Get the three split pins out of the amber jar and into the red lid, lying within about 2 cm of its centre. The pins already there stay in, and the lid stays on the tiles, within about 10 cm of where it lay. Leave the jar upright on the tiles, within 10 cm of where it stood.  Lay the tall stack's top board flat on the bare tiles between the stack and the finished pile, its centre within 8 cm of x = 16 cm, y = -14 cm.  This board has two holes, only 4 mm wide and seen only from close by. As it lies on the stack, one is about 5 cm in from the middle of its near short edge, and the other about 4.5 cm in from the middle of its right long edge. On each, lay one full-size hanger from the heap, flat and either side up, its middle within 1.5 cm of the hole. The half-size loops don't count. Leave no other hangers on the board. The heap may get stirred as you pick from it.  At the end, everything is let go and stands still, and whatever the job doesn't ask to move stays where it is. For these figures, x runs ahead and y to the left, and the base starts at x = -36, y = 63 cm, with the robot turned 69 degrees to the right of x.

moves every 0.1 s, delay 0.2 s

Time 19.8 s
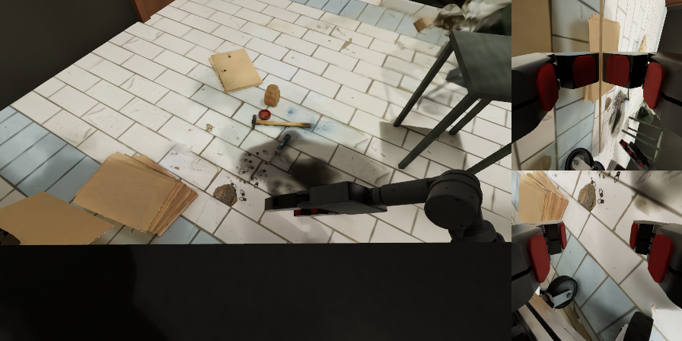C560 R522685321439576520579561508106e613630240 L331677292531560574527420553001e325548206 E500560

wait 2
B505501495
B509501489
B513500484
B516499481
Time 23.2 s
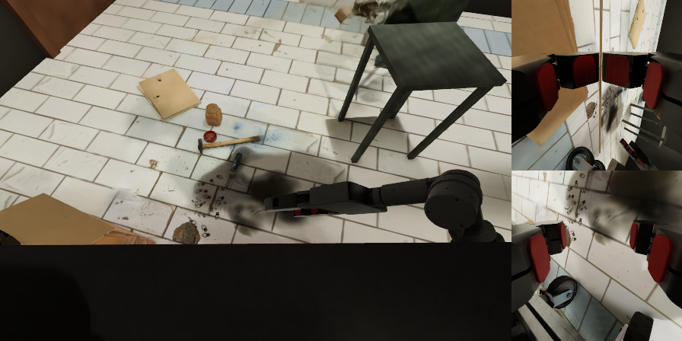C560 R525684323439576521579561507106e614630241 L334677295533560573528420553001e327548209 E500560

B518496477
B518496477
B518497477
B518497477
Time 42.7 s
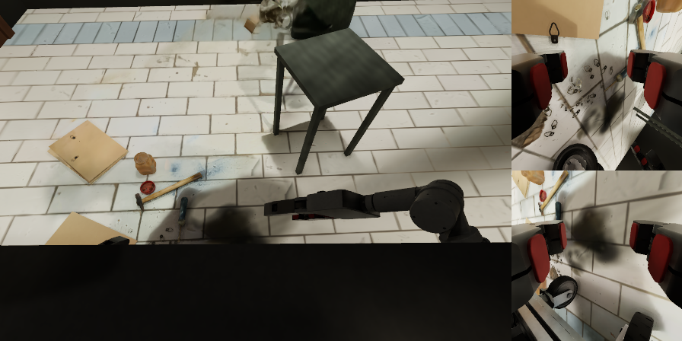C560 R525693323439576521579561507106e614629237 L385721294536569562517429569106e355590184 E500560

hold
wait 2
L496501505
L491502510
L489502513
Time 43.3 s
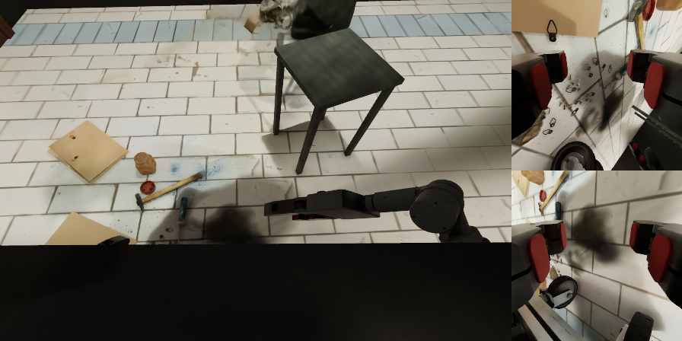C560 R525693323439576521579561507106e614629237 L385721294537569562516430569106e354590186 E500560

L488502514
L492504509
L497506504
L499506499
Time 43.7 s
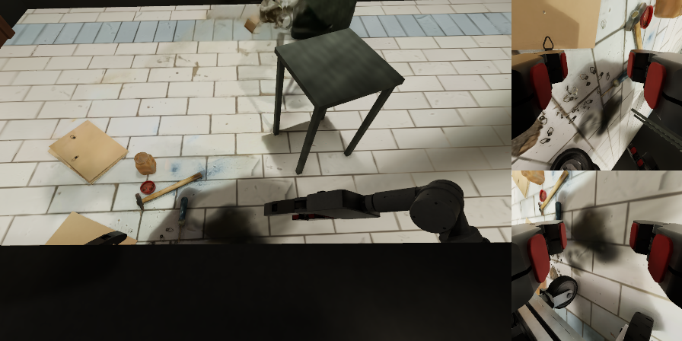C560 R525693323439576521579561507106e614629237 L380723299537569562516430569106e352592189 E500560

L498506496
L498505495
L498505495
L493503498
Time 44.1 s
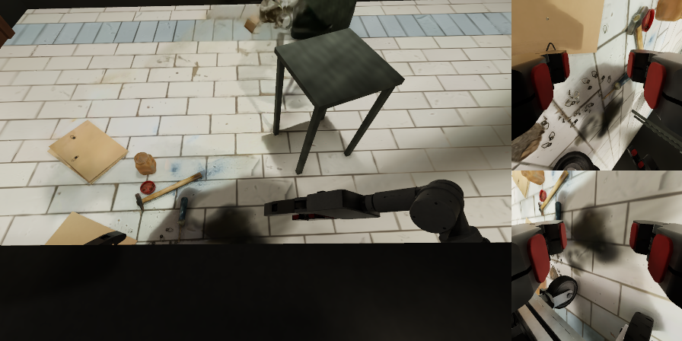C560 R525693323439576521579561507106e614629237 L379725299537569562516429569105e353595190 E500560

L487501502
L483500505
L481500505
L481500505
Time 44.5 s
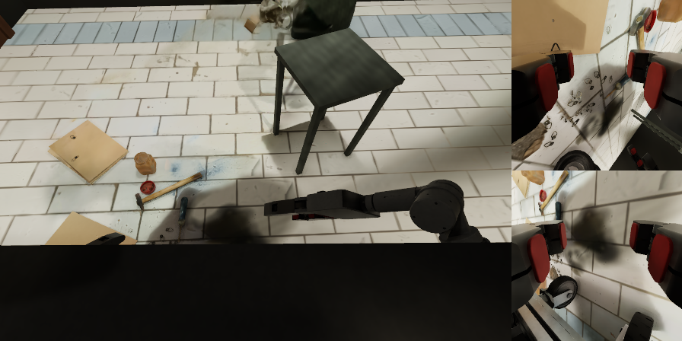C560 R525693323439576521579561507106e614629237 L376726299538569562515429569102e353596191 E500560

L481500505
L483500505
L486500504
L493496502e501501501
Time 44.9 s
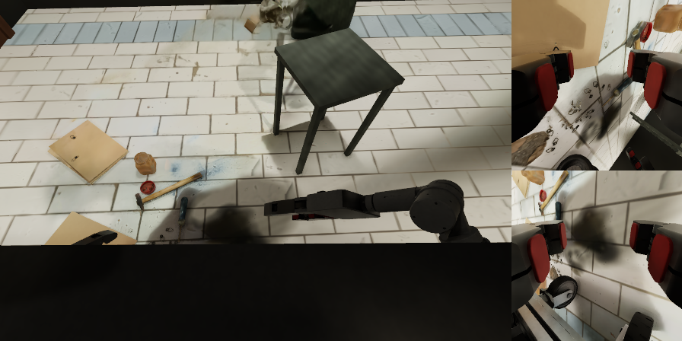C560 R525693323439576521579561507106e614629237 L369726301538569562515429569102e351597194 E500560

L498492502e501497496
L503491500
L507490499
L514493498
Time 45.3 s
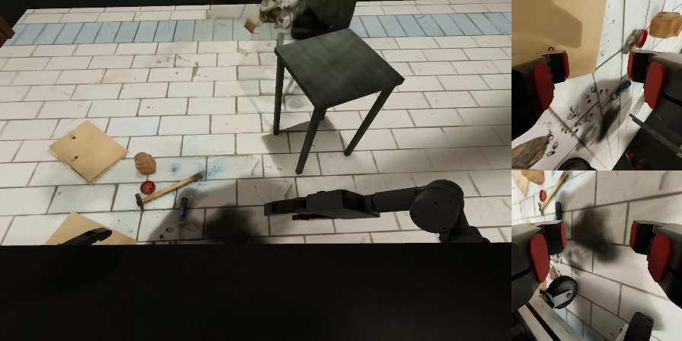C560 R525693323439576521579561507106e614629237 L367723302537569562516429569106e351596194 E500560

L520496497
L517498497
L512499498
L506500499
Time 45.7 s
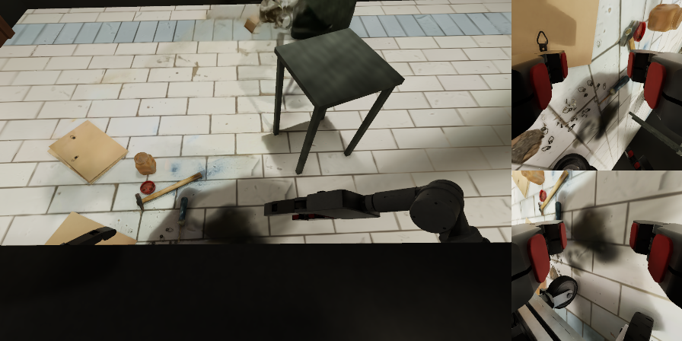C560 R525693323439576521579561507106e614629237 L374721301538569562516429569106e351593191 E500560

hold
hold
hold
L506497503
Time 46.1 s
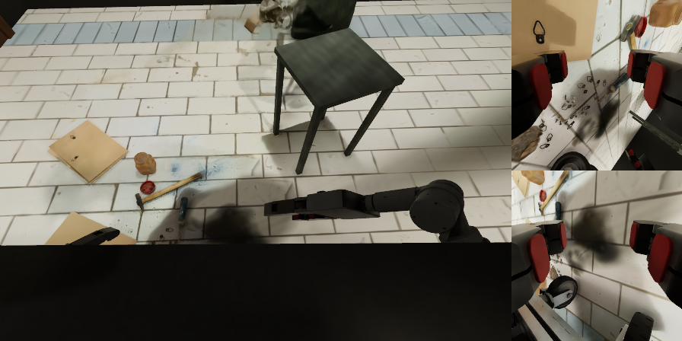C560 R525693323439576521579561507106e614629237 L375721302537569562516429569106e351593190 E500560

L512495506
L520495511500497500500
L524495514500493500500
L527496517500485500500
L526499519500479500500
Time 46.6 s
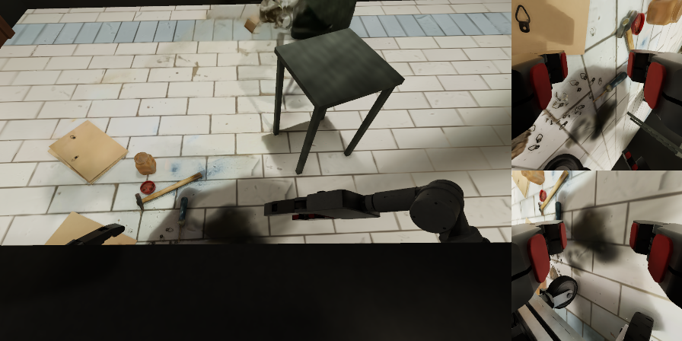C560 R525693323439576521579561507106e614629237 L382719306534569564512429569106e349592191 E500560

L526499518499477500500
L523500518499476500500e511531514
L521500517500479500500
L520501516500482500500
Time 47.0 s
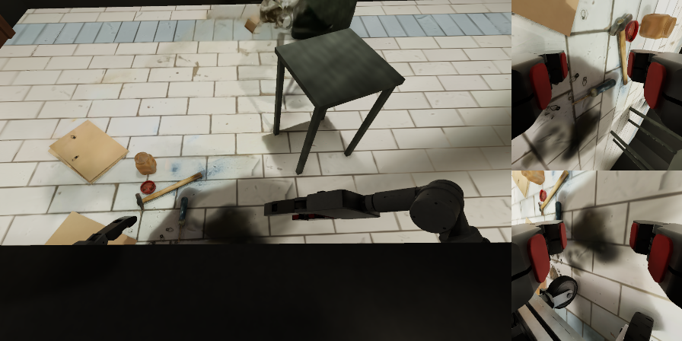C560 R525693323439576521579561507106e615629237 L394719314512569571490429570106e350596194 E500560

L520504515500490500500
L522506514
L517505509
L511503507
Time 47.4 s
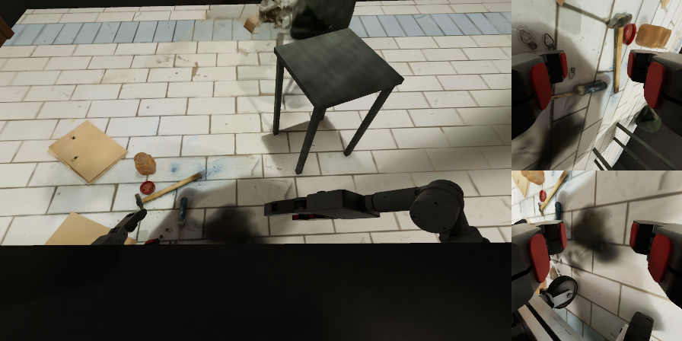C560 R525693323439576521579561507106e615629237 L403721320501569572479429568106e361608195 E500560

L505502503
L501500502
hold
hold
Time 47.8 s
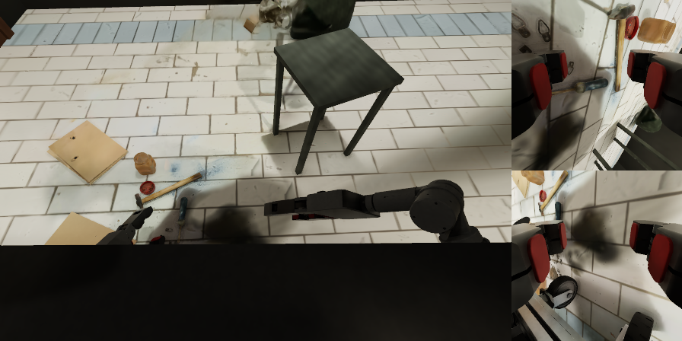C560 R525693323439576521579561507106e615629237 L406722321501569573479429567106e364611197 E500560

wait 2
L493501499
L485502498
L484503498
L486504497
L493506498
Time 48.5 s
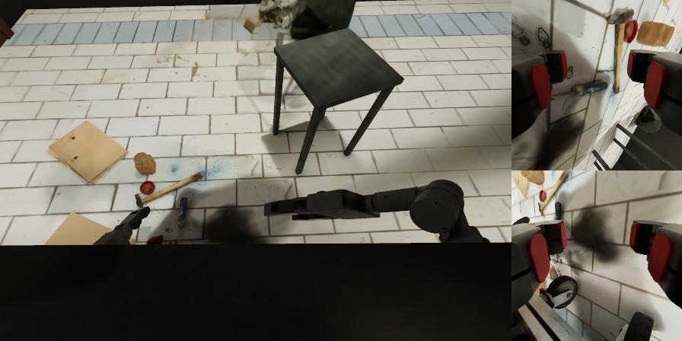C560 R525693323439576521579561507106e615629237 L401722321501569573479429567106e362610197 E500560

L499507497
L501506496
L501505495
L500503495500504500500
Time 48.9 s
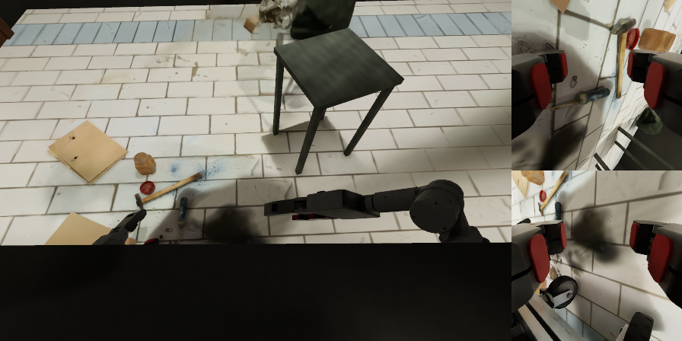C560 R525693323439576521579561507106e615629237 L399725320501569573480429567106e361609196 E500560

L499501496500507500500
L497500496500510500500
L497500496500513500500
L497501495500514500500
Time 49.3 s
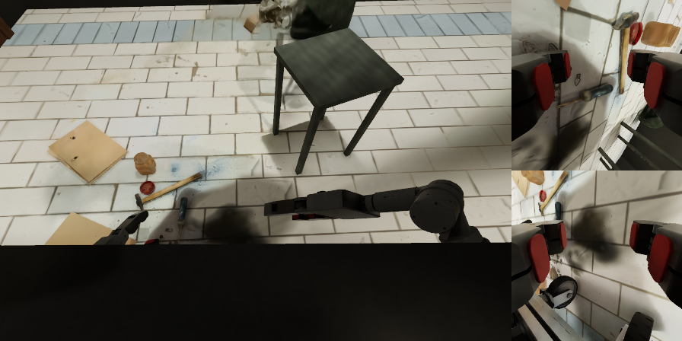C560 R525693323439576521579561507106e615629237 L400726319508568572485429569106e357606197 E500560

L497500494500514501500
L498500493500514501500
L498500493499514500500
L498500493499514500500
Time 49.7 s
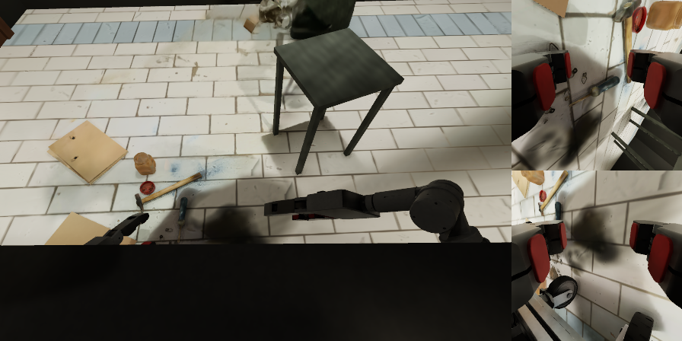C560 R525693323439576521579561507106e615629237 L398726317522568570499429570105e348600200 E500560

L498500493500513500500e500495496
L498501492500513500500e507500492
L498500492500513500500
L498501491500514501500
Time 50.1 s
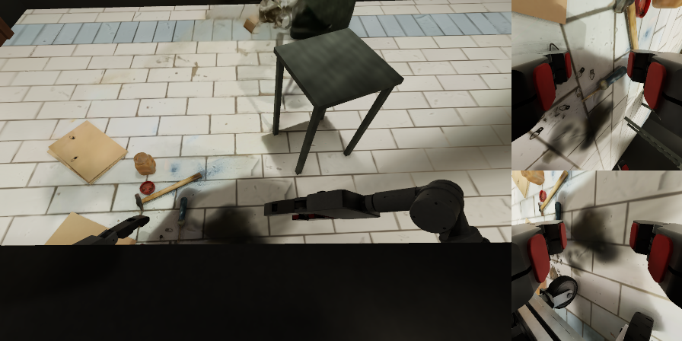C560 R525693323439576521579561507106e615629237 L397726314535569564512429570105e345597201 E500560

L499500492500514500500
L498499492500514500500
L498499492500513500500
L498499492500513500500
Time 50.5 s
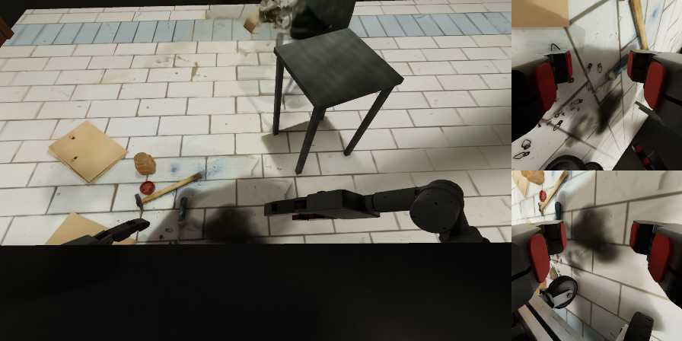C560 R525693323439576521579561507106e614629237 L396726310546569556527429566104e346599202 E500560

L498500492500514499500
L497500492500513499500
L497499493500512500500
L498499495500510500500
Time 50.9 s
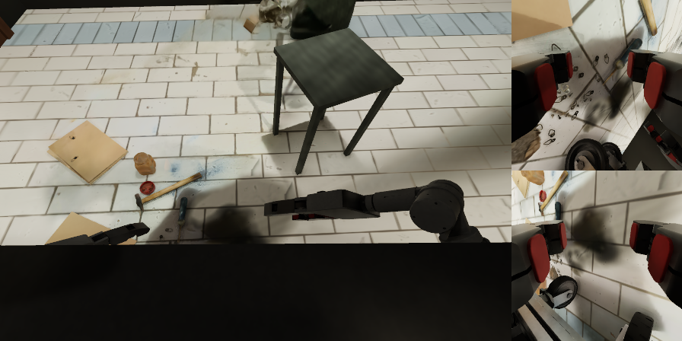C560 R525693323439576521579561507106e614629237 L395726307557569546538429559104e344600209 E500560

L499499496500507500500
L500495499500503500500
L501490500
L500491501500496500500
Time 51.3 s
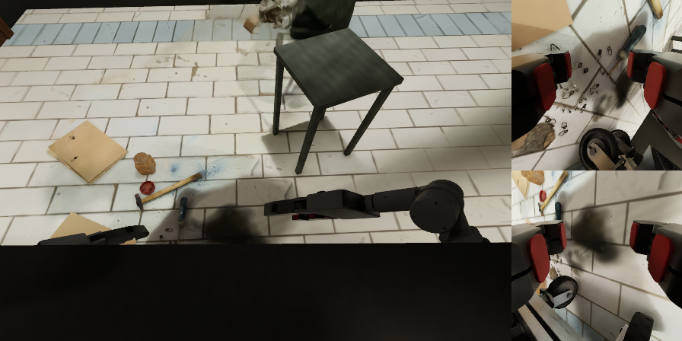C560 R525693323439576521579561507106e614629237 L395725305561569540544429555106e342600214 E500560

L501493502500492500500
L501496503499484500500
L502497503499479500500
L502498501500478500500e520493458
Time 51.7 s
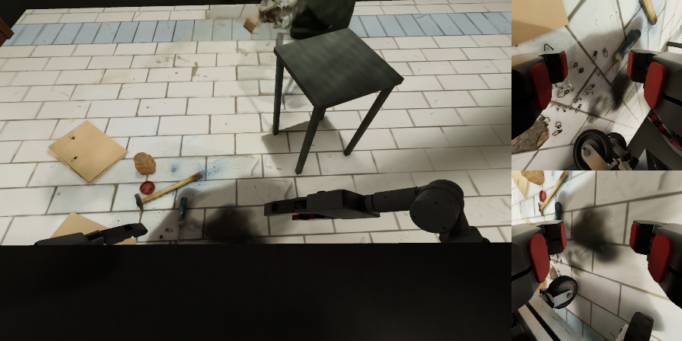C560 R525693323439576521579561507106e614629237 L395722307555569547537429560106e343598207 E500560

L501499503500478501500e517493466
L500499503500482501500
L500498502500486500500
L500499501500490500500
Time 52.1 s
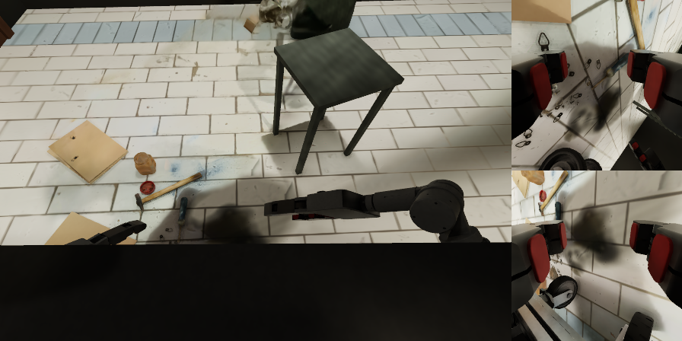C560 R525693323439576521579561507106e614629237 L397722308539569561518429569106e348594195 E500560

L499499501500494500500
hold
Le494497505
Le495498505
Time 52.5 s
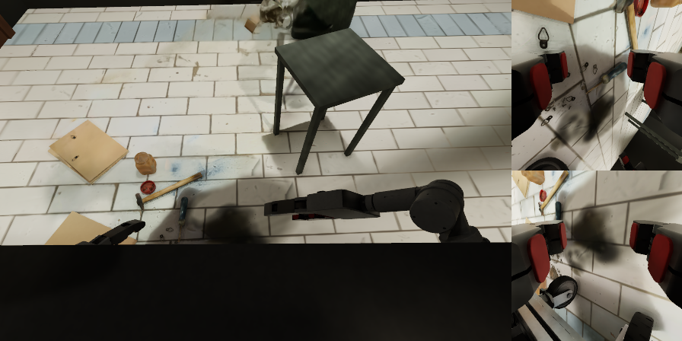C560 R525693323439576521579561507106e615629237 L396722308533569564511429570106e346592195 E500560

hold
hold
hold
L497501502501502504500
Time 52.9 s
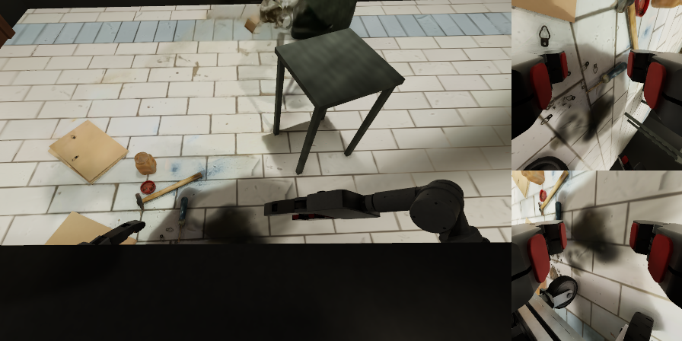C560 R525693323439576521579561507106e615629237 L396722308533569564510430570106e345592196 E500560

L496501502502503507500
L492502503504504510500
L491503503505505512500
L492504502504505510500
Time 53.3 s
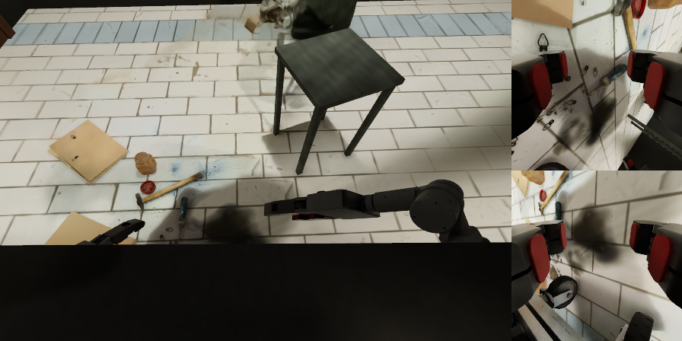C560 R525693323439576521579561507106e615629237 L395721310529569566519428567106e344592197 E500560

L494504501502504508500
L497506500501502505500e501503502
L497508499
L498508498
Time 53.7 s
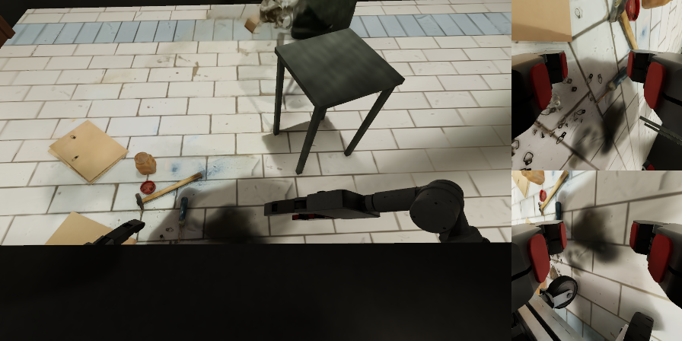C560 R525693323439576521579561507106e615629237 L392723310525570567531428563106e346593196 E500560

L498508496
L500505497501500503500
L502502498502500505500
L504500497503501508500
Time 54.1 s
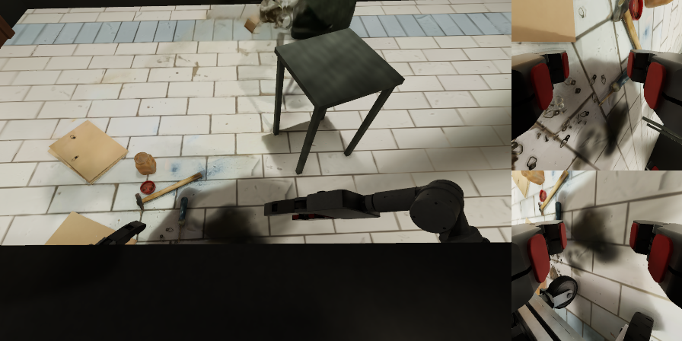C560 R525693323439576521579561507106e615629237 L392726310524569568531428562106e349596194 E500560

L505500496504500511500
L505501495504500511500
L504502495503500510500
L503502496502500508500
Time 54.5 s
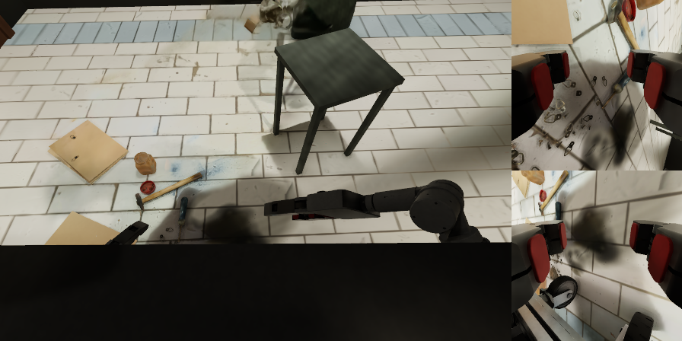C560 R525693323439576521579561507106e615629237 L394725309515567572541429557106e355598190 E500560

L502502496501500505500
L497503498
L493503499
L491503500
